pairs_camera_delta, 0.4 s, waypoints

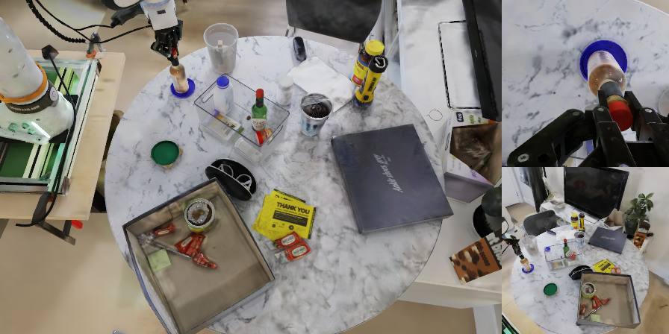R -241 -346 1080, 0 45 89, 45 -80 40, 23. Camera 974, 0 -45 -89

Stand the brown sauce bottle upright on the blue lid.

position x=+4 y=+1 z=+2 rotation rx=+0.0 ry=-0.2 rz=+0.0 grip=-23
